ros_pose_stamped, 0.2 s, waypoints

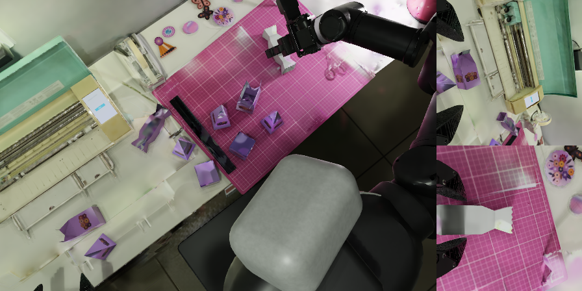R 477 -420 28, 33 -7 -94, -21 -98 0, 58. L 280 441 239, 77 -32 -56, -39 -92 -1, 92. Camera 167 67 1130, 16 -12 -98, -60 -80 0
right_pose: {position: {x: 0.4773, y: -0.4198, z: 0.0280}, orientation: {x: 0.980, y: -0.104, z: 0.171, w: 0.019}}
right_gripper: {position: 0.0581}
left_pose: {position: {x: 0.2796, y: 0.4407, z: 0.2394}, orientation: {x: 0.864, y: -0.177, z: 0.463, w: 0.088}}
left_gripper: {position: 0.0924}

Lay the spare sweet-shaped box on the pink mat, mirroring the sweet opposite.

right_pose: {position: {x: 0.4781, y: -0.4198, z: 0.0260}, orientation: {x: 0.979, y: -0.107, z: 0.171, w: 0.020}}
right_gripper: {position: 0.0156}
